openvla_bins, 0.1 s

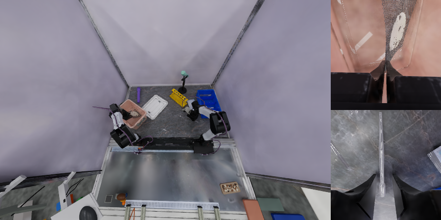R 301 98 1010, -15 38 91, 52 -75 40, 29. L -351 66 944, 6 3 100, 58 -82 -1, 2. Camera 955, -4 -49 -87

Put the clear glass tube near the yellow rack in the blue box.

128 127 128 128 128 128 0 128 128 128 128 128 128 0
